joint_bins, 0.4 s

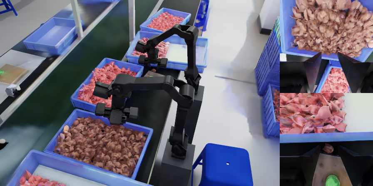R joints -14 99 57 -43 22 74, 280 -366 30, -1 -39 -92, -100 -2 2, 47. L joints 3 89 76 -68 1 -101, 305 243 147, 16 0 -99, 96 24 15, 43. Camera -9 869 968, 22 -70 -68, -96 -29 -1

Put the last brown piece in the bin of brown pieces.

128 131 126 133 128 128 142 128 128 128 128 128 128 127
